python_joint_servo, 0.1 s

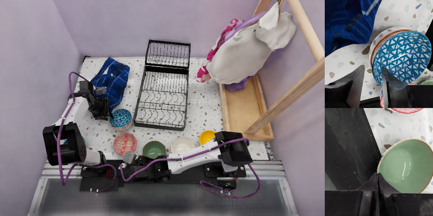R joints 99 101 67 -33 30 18, 15 70 65, 43 41 -80, 89 -34 31, 3. L joints 9 80 53 -47 18 -2, 254 289 79, 29 -26 -92, 10 -95 30, 30. Camera -178 4 944, 49 0 -87, 0 -100 0
right.servo_j([1.723, 1.770, 1.175, -0.572, 0.528, 0.321])
right.gripper.move(0.003)
left.servo_j([0.154, 1.400, 0.916, -0.816, 0.309, -0.040])
left.gripper.move(0.030)

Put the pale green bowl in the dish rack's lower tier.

right.servo_j([1.723, 1.768, 1.199, -0.606, 0.527, 0.322])
right.gripper.move(0.000)
left.servo_j([0.162, 1.291, 0.950, -0.976, 0.326, 0.051])
left.gripper.move(0.031)
